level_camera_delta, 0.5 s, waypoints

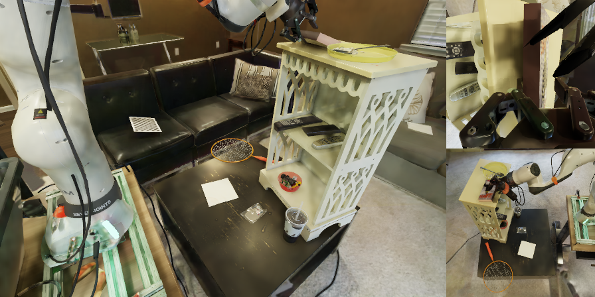R 295 115 839, 72 63 29, 58 -78 24, 50. Camera 900, -1 58 81, 100 1 0

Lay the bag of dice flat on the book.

R458502484501499499501
